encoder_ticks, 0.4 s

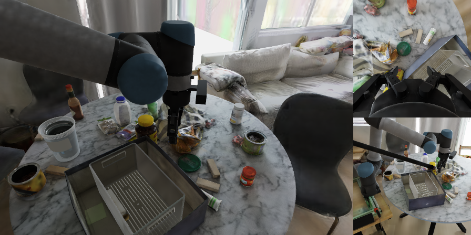R joints -219 -76 99 -113 -90 23, 519 -252 187, 0 0 -100, -89 -46 0, 85. Camera 138 -516 557, 68 47 -57, 58 -82 2
-447,1183,3178,762,1022,2310,85

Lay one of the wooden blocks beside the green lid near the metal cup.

-466,1230,3162,732,1022,2320,85
